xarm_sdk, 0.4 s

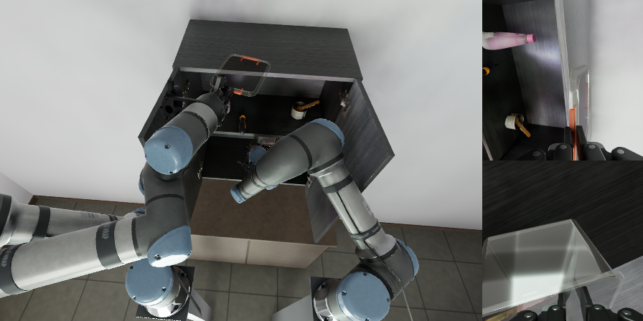R 719 2 86, 65 0 -76, 31 91 27, 18. L 426 107 729, 92 -26 -31, 30 -8 95, 8. Camera -104 45 1180, 57 2 -82, 7 -100 2
right.set_servo_cartesian([718.8, 1.9, 85.8, 160.2, 36.1, 148.9])
right.set_gripper_position(173)
left.set_servo_cartesian([426.2, 106.7, 728.9, 108.1, 0.0, 74.4])
left.set_gripper_position(79)

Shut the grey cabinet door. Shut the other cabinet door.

right.set_servo_cartesian([663.9, -14.3, 165.6, 148.7, 38.2, 135.0])
right.set_gripper_position(174)
left.set_servo_cartesian([426.1, 106.7, 728.8, 108.0, 0.0, 74.4])
left.set_gripper_position(3)
